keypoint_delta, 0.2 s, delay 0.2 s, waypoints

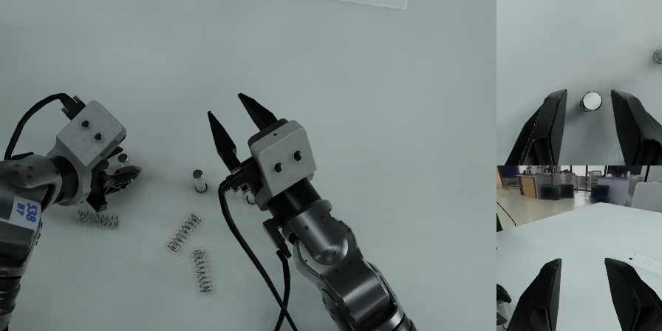R -19 537 239, -54 2 84, 84 0 54, 34. L -152 660 228, 47 76 45, 70 -1 -71, 33. Camera 705, 0 95 32, 100 0 0

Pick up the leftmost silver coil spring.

R501501498505505503497496498 L487484490504502494498503501
